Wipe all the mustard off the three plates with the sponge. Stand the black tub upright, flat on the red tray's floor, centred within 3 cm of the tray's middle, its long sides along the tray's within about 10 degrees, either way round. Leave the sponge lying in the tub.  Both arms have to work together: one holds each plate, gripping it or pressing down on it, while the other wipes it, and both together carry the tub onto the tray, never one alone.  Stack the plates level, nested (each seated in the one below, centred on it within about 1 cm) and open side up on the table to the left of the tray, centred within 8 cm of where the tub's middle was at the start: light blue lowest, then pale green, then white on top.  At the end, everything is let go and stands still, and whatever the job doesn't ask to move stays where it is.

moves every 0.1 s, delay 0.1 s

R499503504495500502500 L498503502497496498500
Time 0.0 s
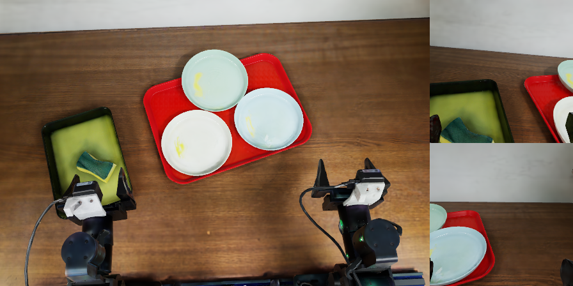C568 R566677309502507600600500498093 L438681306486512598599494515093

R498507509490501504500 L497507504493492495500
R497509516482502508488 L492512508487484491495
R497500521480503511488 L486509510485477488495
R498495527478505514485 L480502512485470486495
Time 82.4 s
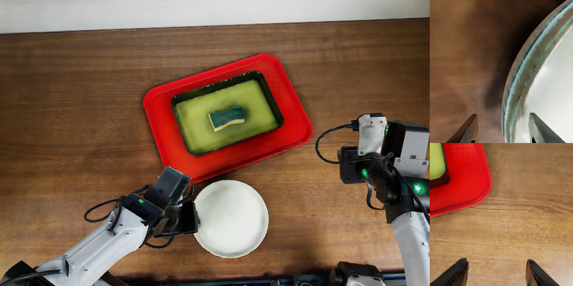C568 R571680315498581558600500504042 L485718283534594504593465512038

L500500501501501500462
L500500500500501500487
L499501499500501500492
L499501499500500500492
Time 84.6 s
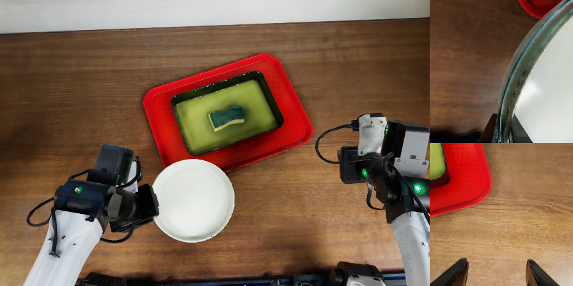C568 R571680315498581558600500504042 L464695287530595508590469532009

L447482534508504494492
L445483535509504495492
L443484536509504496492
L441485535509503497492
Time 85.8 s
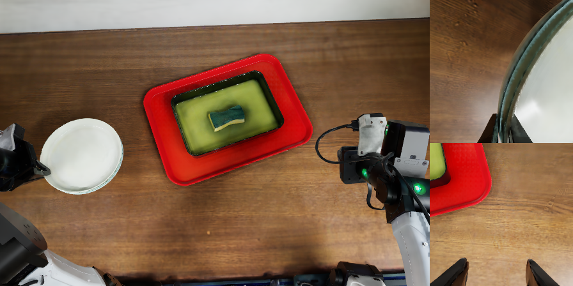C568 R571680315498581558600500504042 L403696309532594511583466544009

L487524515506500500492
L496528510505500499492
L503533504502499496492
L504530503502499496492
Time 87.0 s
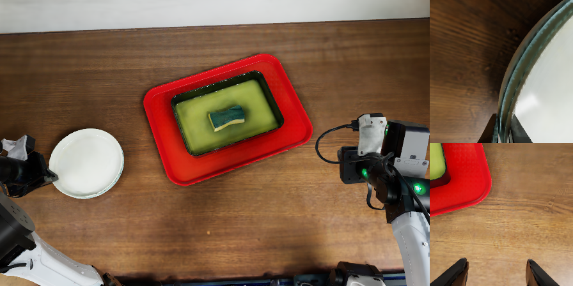C568 R571680315498581558600500504042 L399717312531594515584466542009

L501502504
L500502504
L500502504
L500502504
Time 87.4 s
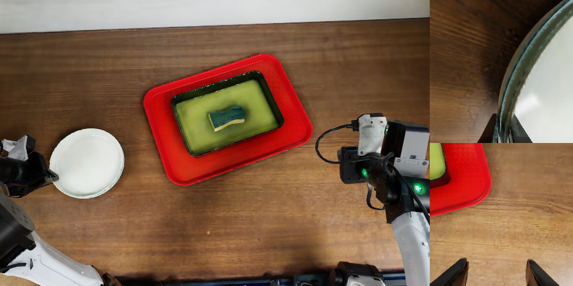C568 R571680315498581558600500504042 L399718312531594515584465542009

L499500503
L499500503
L499500503
L499500502
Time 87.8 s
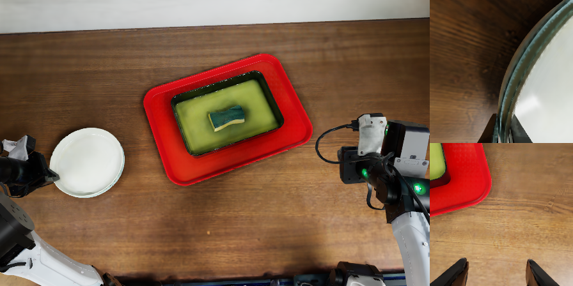C568 R571680315498581558600500504042 L399718312532593515583464542009

L499500502
L499500502
L499500502500500500528
L499500502500501500528
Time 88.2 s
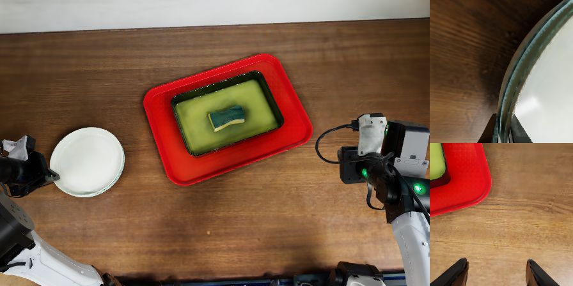C568 R571680315498581558600500504042 L399718313532593516583464543012

L499499501501501500519
L498495502
L498494502
L498494502
L498485502503501503500
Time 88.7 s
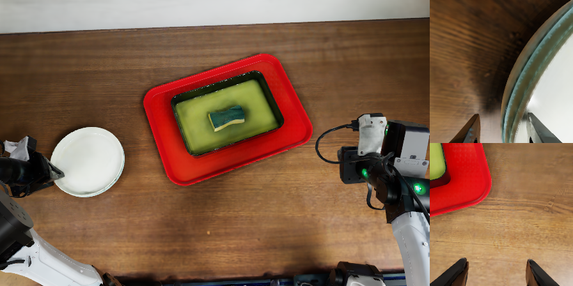C568 R571680315498581558600500504042 L399719313533593515582464544035

L498475501505501504500
L496459501506501506500
L495447500506500506500
L487446497505500505509
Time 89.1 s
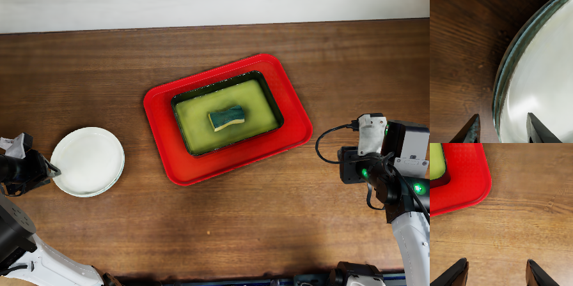C568 R571680315498581558600500504042 L399715313532593517583464543035

L480450493504500504509
L479462491503500503510
L482471491503501503506
L490482494502502502500
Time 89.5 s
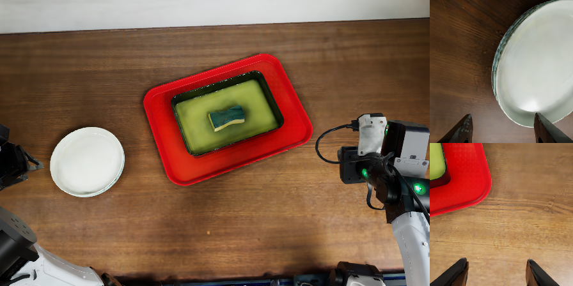C568 R571680315498581558600500504042 L394698311529594520584465543048

L495490497
L499495498
L500496497
L500496497
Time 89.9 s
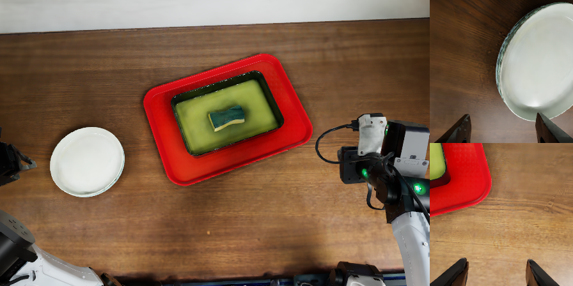C568 R571680315498581558600500504042 L392695311528594521585466541049

L500496497
L499496498
L499497498
L499497499
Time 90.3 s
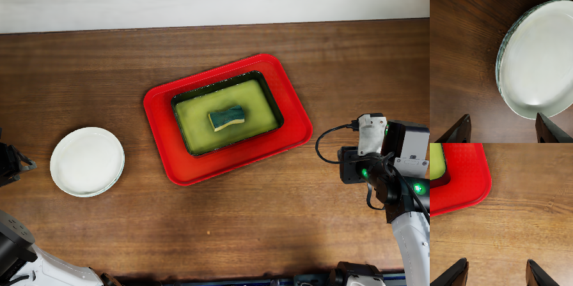C568 R571680315498581558600500504042 L392695310528594520585465541049

L500497499
L500498500
hold
hold
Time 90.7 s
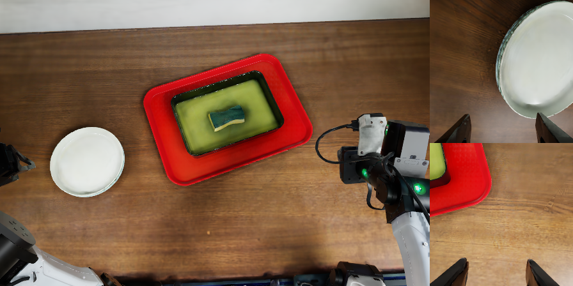C568 R571680315498581558600500504042 L392694310528594521585466540049

hold
hold
hold
hold
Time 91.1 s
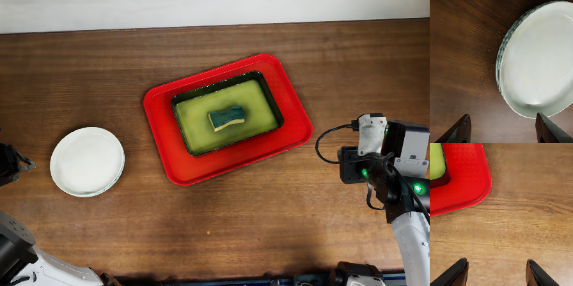C568 R571680315498581558600500504042 L392694310528594521585466540049

hold
hold
hold
hold
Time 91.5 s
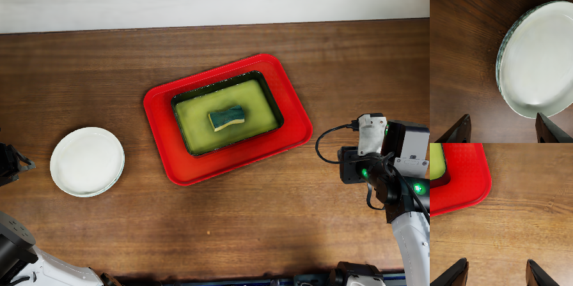C568 R571680315498581558600500504042 L392694310528594521585466540049

hold
hold
hold
hold
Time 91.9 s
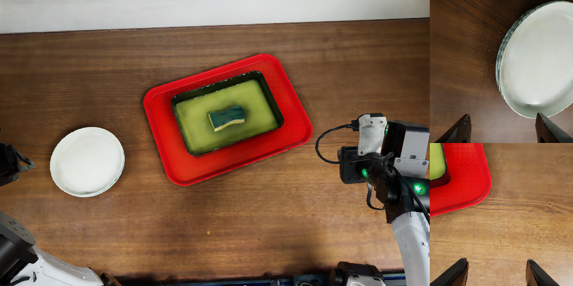C568 R571680315498581558600500504042 L392694310528594521585466540049

done
